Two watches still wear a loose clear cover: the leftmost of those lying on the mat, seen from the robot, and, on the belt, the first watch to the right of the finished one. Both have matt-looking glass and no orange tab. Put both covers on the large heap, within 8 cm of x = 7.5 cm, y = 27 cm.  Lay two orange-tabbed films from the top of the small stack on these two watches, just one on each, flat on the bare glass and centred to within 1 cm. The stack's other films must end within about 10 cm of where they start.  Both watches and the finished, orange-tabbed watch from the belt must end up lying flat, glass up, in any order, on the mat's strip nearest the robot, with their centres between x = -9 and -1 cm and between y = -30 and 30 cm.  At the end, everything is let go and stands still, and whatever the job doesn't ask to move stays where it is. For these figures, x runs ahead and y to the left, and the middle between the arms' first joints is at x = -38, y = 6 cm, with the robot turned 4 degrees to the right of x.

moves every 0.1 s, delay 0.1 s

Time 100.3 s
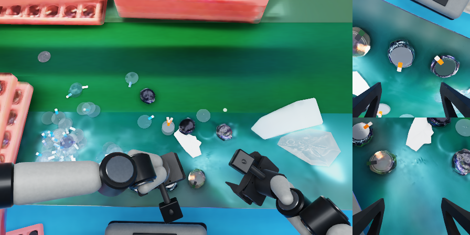C571 R535682274448579532552500585068e575582195 L488680270500600499407500464070e415581245

done
